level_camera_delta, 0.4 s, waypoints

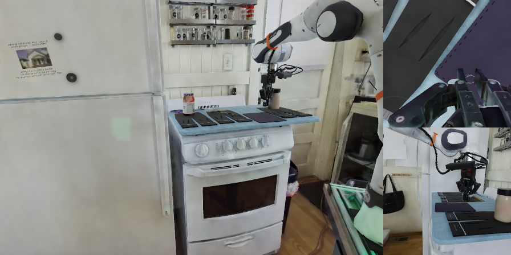R 411 204 1108, -2 100 0, -69 -1 -73, 18. Camera 311, -1 28 96, 100 4 0

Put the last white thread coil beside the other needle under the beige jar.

R559496459498541497482
